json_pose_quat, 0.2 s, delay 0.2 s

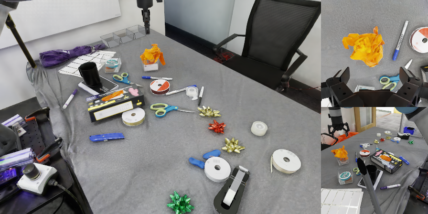R 774 136 232, -1 0 -100, -49 -87 1, 85. Camera 269 -722 614, 40 62 -68, 81 -58 -5
{"arm": {"position": [0.774, 0.136, 0.232], "rotation": [0.002, 0.967, -0.255, -0.005], "gripper": 0.085}}

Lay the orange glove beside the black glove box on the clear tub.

{"arm": {"position": [0.775, 0.135, 0.240], "rotation": [0.000, 0.967, -0.255, 0.000]}}
